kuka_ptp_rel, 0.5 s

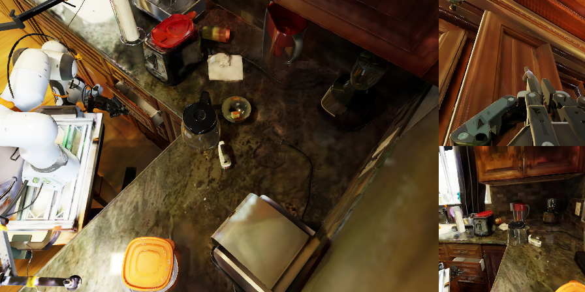R joints 88 87 12 -81 -74 85 55, 149 418 80, 93 -32 -19, -30 -36 -88, 12. Camera 635 -477 1446, 1 45 -90, 100 -2 0

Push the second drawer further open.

PTP_REL {A1 0.19, A2 0.03, A3 -0.17, A4 -0.09, A5 0.14, A6 0.20, A7 0.14}
GRIP(31.7)
